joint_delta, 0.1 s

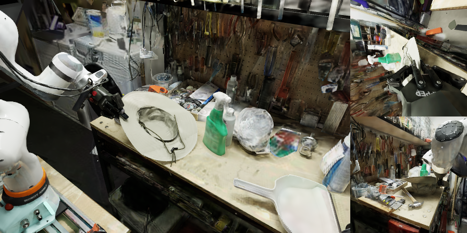R joints -34 -27 54 -158 -44 129 29, 383 -51 127, 17 -78 -60, -25 55 -80, 21. Camera -127 -695 693, 65 49 -58, 60 -80 0

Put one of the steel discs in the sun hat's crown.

R479520517515497479520539
